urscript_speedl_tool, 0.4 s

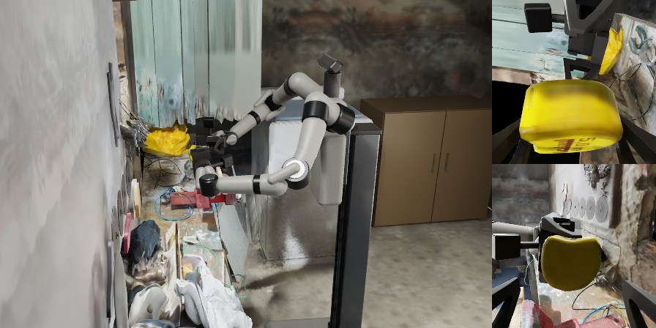R -163 605 1835, -16 -14 -98, -99 1 16, 88. L -173 610 1756, -22 -7 97, 10 99 10, 66. Camera 814, 0 34 94, 100 0 0

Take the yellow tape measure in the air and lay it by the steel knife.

speedl(in_tool([-0.007, -0.005, 0.019, 0.00, 0.00, 0.00]), a=5) # right
rq_move(1) # right
speedl(in_tool([-0.001, 0.000, -0.002, 0.00, 0.00, 0.00]), a=5) # left
rq_move(183) # left
